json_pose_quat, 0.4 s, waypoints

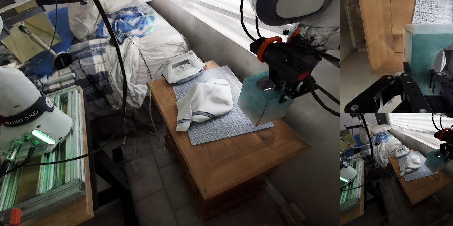R 692 -268 160, 3 3 -100, 8 100 3, 25. Camera 297 -491 531, 17 64 -75, 92 -38 -12
{"arm": {"position": [0.692, -0.268, 0.160], "rotation": [0.015, 0.042, 0.999, 0.015], "gripper": 0.025}}

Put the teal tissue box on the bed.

{"arm": {"position": [0.676, -0.267, 0.179], "rotation": [-0.001, 0.042, 0.999, 0.011]}}
